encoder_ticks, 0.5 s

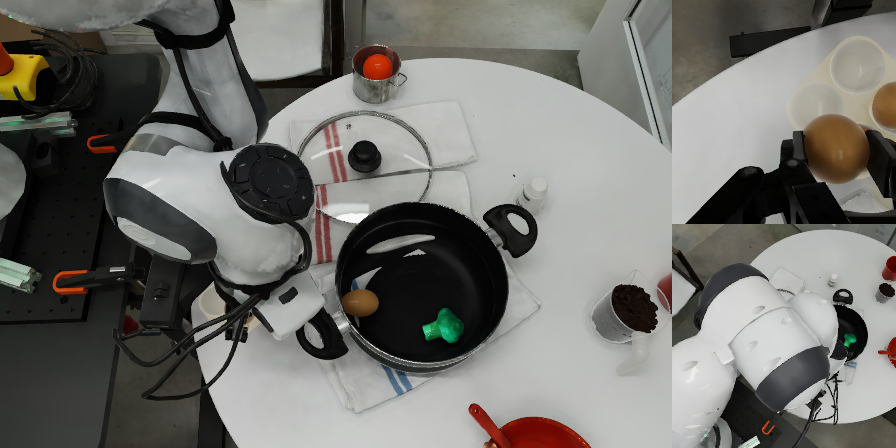R joints -12 36 -7 -145 4 166 -15, 316 -129 114, -29 4 -96, 11 99 1, 40. Camera 451 -351 765, 0 46 -89, 100 -6 -2
1916,2463,1971,401,2098,3936,1873,40

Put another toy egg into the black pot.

1966,2348,1953,427,2088,3812,1909,0
